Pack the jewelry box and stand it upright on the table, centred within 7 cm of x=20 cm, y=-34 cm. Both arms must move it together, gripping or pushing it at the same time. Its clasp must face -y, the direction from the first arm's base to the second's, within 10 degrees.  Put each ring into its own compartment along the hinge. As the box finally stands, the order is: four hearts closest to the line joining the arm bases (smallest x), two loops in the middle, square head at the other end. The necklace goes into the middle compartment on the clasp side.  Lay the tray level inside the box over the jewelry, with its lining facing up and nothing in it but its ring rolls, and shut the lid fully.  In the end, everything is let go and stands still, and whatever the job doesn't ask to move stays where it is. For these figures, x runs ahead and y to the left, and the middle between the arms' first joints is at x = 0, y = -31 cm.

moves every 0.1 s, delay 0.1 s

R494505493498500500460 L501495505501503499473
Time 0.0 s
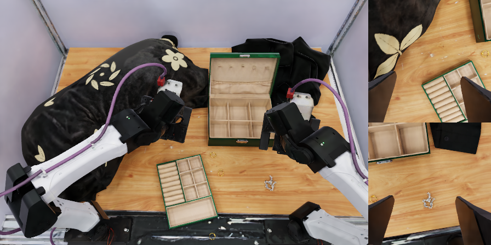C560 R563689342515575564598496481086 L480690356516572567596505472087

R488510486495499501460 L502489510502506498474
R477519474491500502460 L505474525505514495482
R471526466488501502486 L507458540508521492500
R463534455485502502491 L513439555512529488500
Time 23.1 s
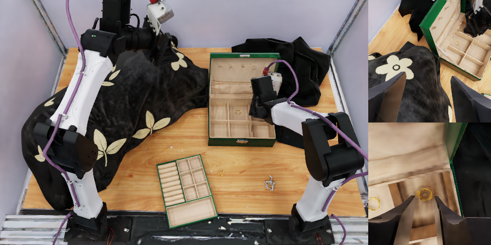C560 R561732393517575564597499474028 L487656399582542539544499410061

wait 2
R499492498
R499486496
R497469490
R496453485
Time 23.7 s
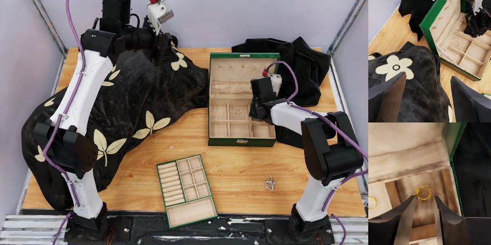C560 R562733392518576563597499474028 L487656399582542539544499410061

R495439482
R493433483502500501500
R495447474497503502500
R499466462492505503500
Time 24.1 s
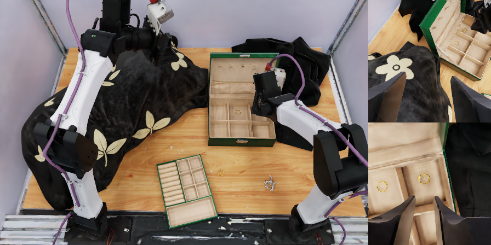C560 R561719389516575564597500476028 L487656399582542539544499410061

R503482440483508505500
R503489423478510507500
R502490411475511510500
R502492404473512512500
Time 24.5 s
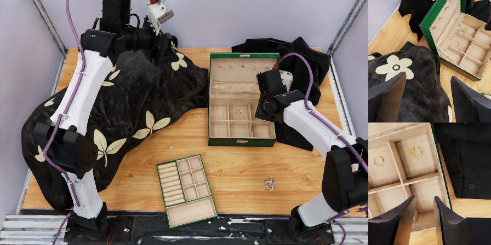C560 R562713375517583553595500470028 L487656399582542539544499410061

R503498398470512512500
R503505394468512512500
R503517402469512510500
R503525411472511509500
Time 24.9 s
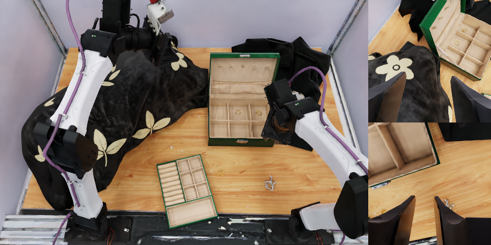C560 R562711351510594532592503461028 L487656399582542539544499410061

R503537429477510507524
R502543445482509506524
R500536463488507505518
R498526479493506505500
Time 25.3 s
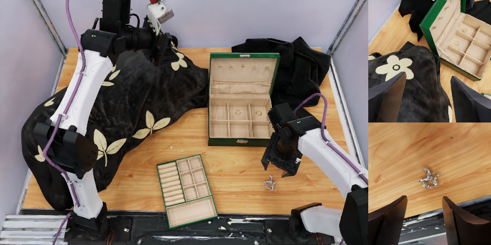C560 R564724329507599508589497454051 L487656399582542539544499410061

R496511493499504504500
R497503498500503503500
R498499497500503502500
R499498496
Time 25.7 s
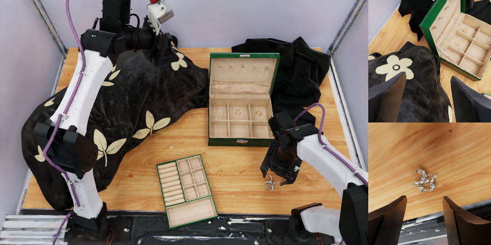C560 R563729327504600506588499452052 L487656399582542539544499410061

R500498494498502500500
R500498493498502500500
R501498493498502500500
R501498493
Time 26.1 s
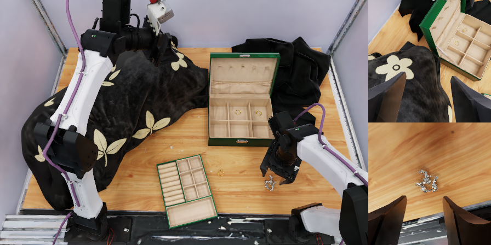C560 R563729327503600507587500452052 L487656399582542539544499410061

R501499494
R501500495
R501501497
hold
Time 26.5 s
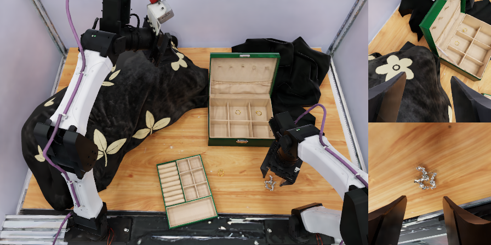C560 R563728326503600505587500450052 L487656399582542539544499410061

hold
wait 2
R499508501
R499515501
R499522502
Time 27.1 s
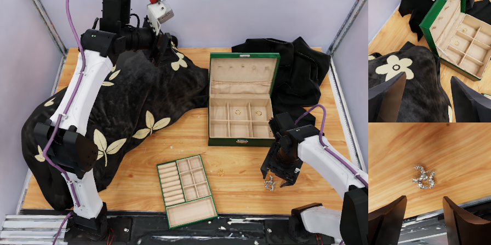C560 R563729325504600504587499450052 L487656399582542539544499410061

R498524506
R497516510
R496509511503499501500
R496503511504499501500
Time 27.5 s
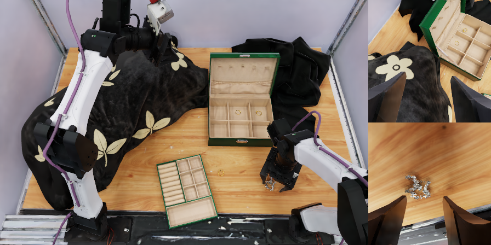C560 R564735324505600501587497451052 L487656399582542539544499410061

R497501509503499501500
R497501507
R498501506
R498503506
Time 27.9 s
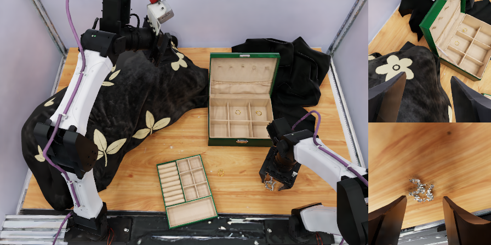C560 R563735325504600503587498450052 L487656399582542539544499410061

R498506504
R499508502
R499509501
R500506500
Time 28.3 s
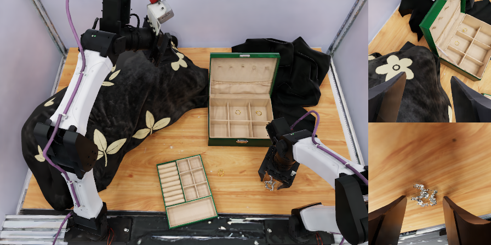C560 R563737326504600504587499450052 L487656399582542539544499410061

R500504500
R500503500
R499503500
R499503500500500500460
R500503500500500500460
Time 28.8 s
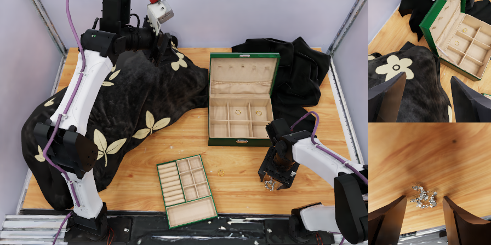C560 R563737326503600504587499450047 L487656399582542539544499410061

R501503499500500500460
R501503499500500500477
R500503499500500500477
R500503499500500500477
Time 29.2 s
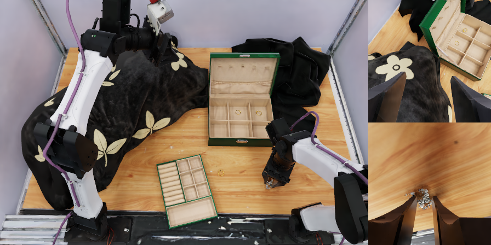C560 R563737326503600504587499451024 L487656399582542539544499410061

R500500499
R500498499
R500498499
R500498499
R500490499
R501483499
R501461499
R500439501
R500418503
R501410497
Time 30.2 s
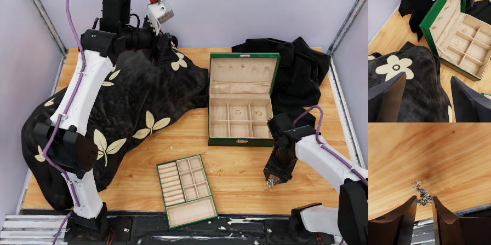C560 R562728328503600506587501451024 L487656399582542539544499410061

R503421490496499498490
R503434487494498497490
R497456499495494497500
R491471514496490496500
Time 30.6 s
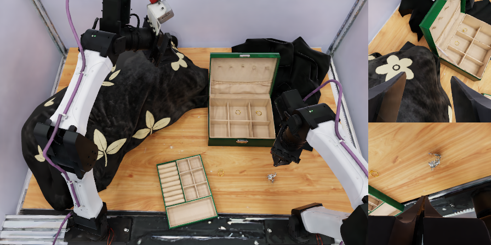C560 R561705332501599511587504451000 L487656399582542539544499410061

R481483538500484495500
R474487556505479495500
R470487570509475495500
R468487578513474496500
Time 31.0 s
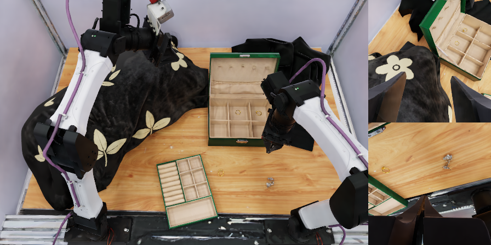C560 R554701343502600508593501463000 L487656399582542539544499410061

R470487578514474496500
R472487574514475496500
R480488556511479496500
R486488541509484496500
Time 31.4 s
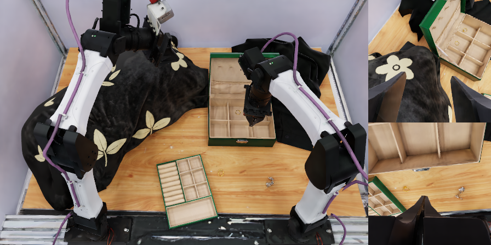C560 R544700365501599517599502485000 L487656399582542539544499410061

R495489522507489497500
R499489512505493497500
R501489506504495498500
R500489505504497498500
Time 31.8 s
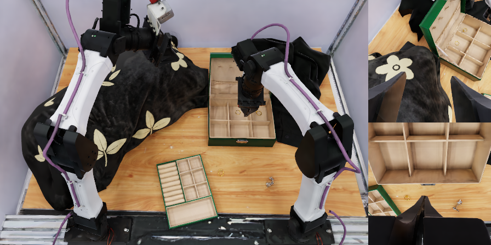C560 R541700372500598521600501494000 L487656399582542539544499410061

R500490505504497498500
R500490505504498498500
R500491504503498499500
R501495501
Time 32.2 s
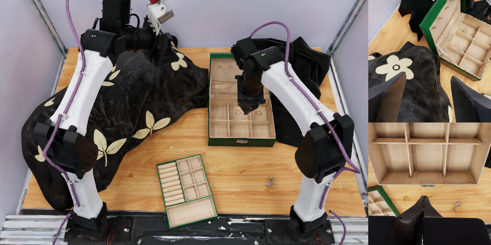C560 R541699373501597523600500496000 L487656399582542539544499410061

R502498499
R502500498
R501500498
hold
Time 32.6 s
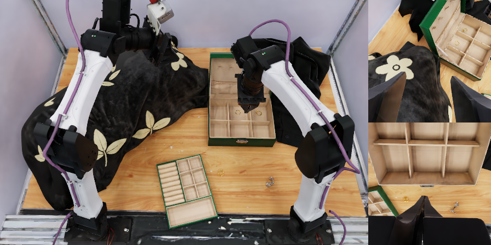C560 R541698374501597524600500497000 L487656399582542539544499410061

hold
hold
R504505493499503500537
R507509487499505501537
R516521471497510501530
